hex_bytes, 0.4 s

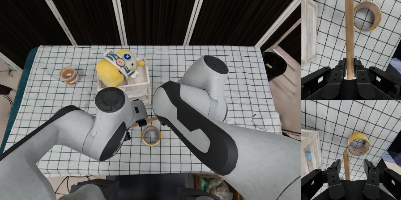R 53 662 194, -33 93 -13, 31 -2 -95, 47. L -101 700 156, -3 100 2, 32 3 -95, 14. Camera 870, 1 93 37, 100 -1 0

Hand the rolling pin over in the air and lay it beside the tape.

7EC7ED81A7FD7E97E97278088048088117FF80AFFF
